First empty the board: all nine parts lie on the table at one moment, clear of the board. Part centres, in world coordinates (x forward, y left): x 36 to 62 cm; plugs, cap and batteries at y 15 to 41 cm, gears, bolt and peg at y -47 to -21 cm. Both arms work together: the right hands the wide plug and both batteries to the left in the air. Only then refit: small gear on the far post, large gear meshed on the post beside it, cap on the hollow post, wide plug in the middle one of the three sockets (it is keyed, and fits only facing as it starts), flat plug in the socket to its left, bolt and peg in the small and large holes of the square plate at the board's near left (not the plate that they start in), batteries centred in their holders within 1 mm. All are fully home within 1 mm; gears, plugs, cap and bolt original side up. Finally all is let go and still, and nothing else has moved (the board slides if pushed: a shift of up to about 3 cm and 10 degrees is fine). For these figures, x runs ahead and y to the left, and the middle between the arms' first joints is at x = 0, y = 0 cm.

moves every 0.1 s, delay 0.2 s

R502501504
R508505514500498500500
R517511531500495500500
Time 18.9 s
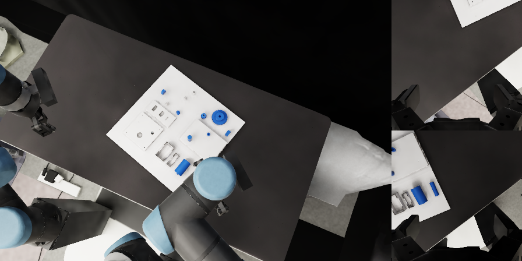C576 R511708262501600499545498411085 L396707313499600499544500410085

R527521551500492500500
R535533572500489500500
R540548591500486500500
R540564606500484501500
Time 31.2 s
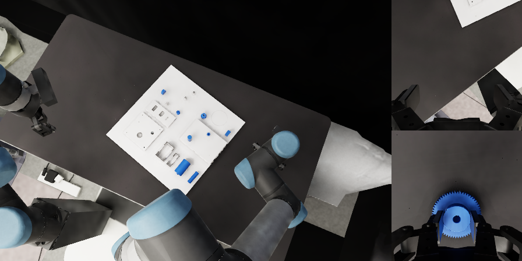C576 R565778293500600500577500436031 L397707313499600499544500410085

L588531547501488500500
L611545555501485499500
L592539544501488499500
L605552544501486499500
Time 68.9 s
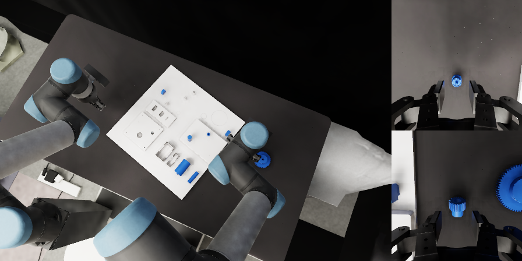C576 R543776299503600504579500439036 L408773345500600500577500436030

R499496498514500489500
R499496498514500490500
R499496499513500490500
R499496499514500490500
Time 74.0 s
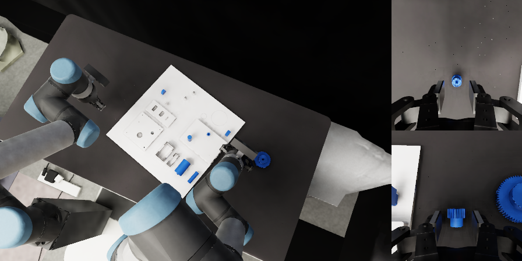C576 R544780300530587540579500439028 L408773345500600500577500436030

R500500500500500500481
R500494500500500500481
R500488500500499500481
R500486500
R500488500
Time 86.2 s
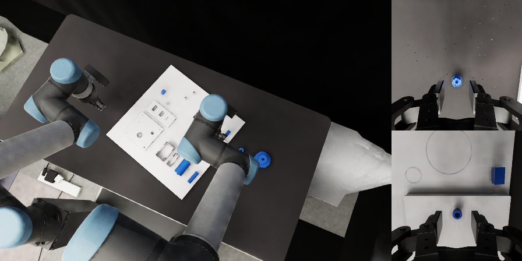C576 R514770316499600500577501436035 L408773345500600500577500436030

hold
R499505500
R499515500
R499520499
R499519499
R499515499
R499510499
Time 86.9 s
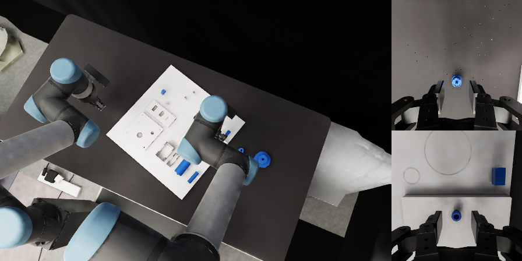C576 R514773316500600500577501436035 L408773345500600500577500436030

R499506500
R499504500
hold
hold
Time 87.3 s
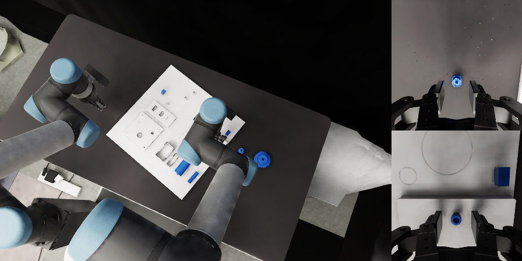C576 R514775316500600500577501436035 L408773345500600500577500436030

hold
hold
hold
R500499500500500500465
R501499500500500500465
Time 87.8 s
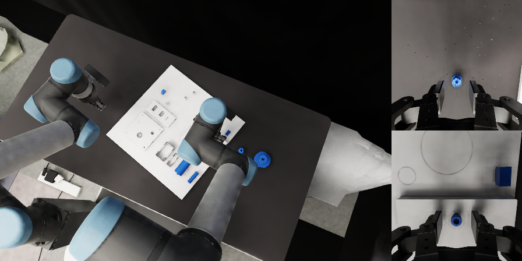C576 R514776316499600500577501436035 L408773345500600500577500436030

R501499500500500499465
hold
R501498501500500499473
R501498501500500500488
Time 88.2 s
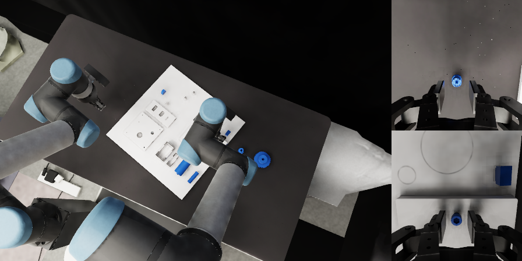C576 R514776316499600500577500436013 L408773345500600500577500436030

R501493501500500500489
R501487501500500500489
R501481500500500500489
R501478500
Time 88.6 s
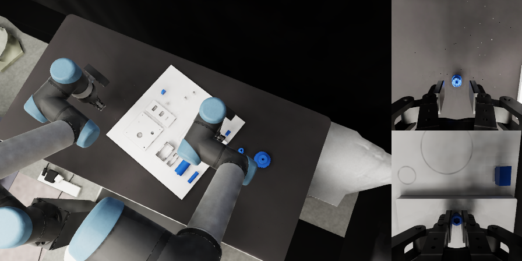C576 R514775316500600500577500436012 L408773345500600500577500436030

R501476500
R500479500
R500485500
R500490500
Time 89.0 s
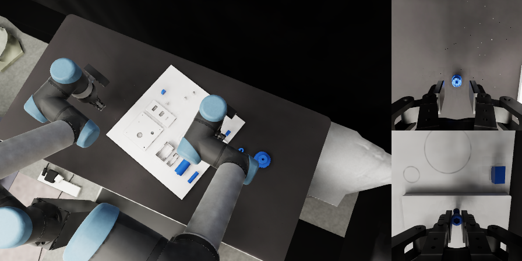C576 R514770316500600500577500436012 L408773345500600500577500436030

R500495500
R500497500
hold
hold
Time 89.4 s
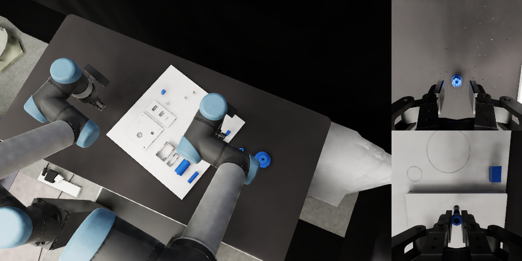C576 R514767316500600500577500436012 L408773345500600500577500436030

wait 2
R513502493
R543506474
R581511445
R612517412
R596515421
R599517404
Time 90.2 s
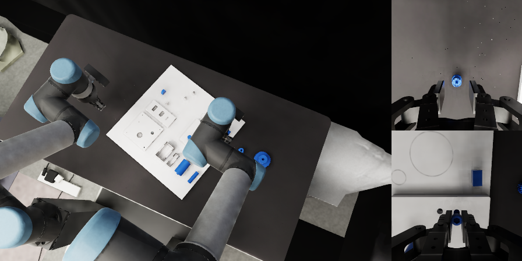C576 R526768309500600500577500436012 L408773345500600500577500436030

R569512427
R566513420
R552511431
R537509447
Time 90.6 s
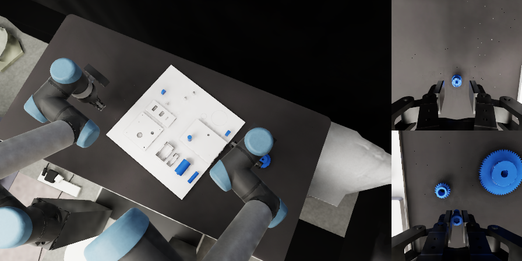C576 R548772289500600500577500436012 L408773345500600500577500436030

R523506465
R512504480
R505503489
R502502494
